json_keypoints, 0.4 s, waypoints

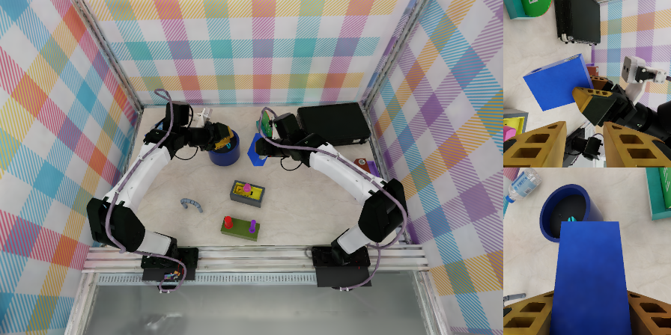R 342 -38 220, 49 49 -72, 25 -87 -43, 40. L 331 82 297, 29 -85 -44, -1 -47 88, 28. Camera -172 1 967, 50 1 -87, -1 -100 -1
{"right": {"points": [282.9, -97.5, 306.2, 333.9, -12.1, 232.6, 349.1, -64.2, 207.1]}, "left": {"points": [295.7, 183.9, 349.8, 330.6, 71.1, 317.5, 331.1, 93.3, 275.5]}}

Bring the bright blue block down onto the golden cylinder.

{"right": {"points": [268.3, -92.6, 316.4, 351.5, -36.7, 249.6, 359.7, -54.8, 247.7]}, "left": {"points": [297.3, 182.7, 358.0, 328.7, 67.5, 330.9, 331.1, 88.5, 287.6]}}
